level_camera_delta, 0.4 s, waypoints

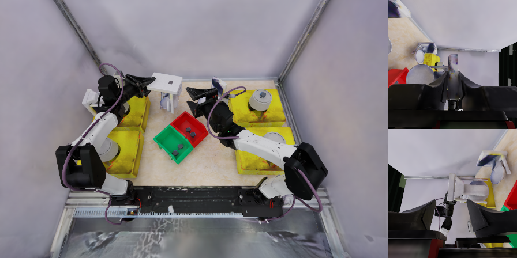R -33 548 472, -43 0 90, -1 100 0, 81. L -203 543 557, 59 9 80, 6 -100 7, 24. Camera 857, -3 87 49, 100 3 0

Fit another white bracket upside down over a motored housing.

R500500500500500500501 L504485490506504497476
